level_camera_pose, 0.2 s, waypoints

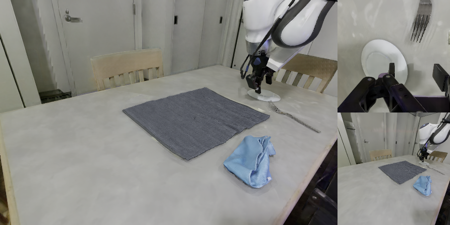R 380 248 696, 42 87 25, -75 49 -45, 58. Camera 325, 2 48 88, 100 -5 0
R595562424542587525425549455058

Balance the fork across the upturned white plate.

R600557414530594518420535451063
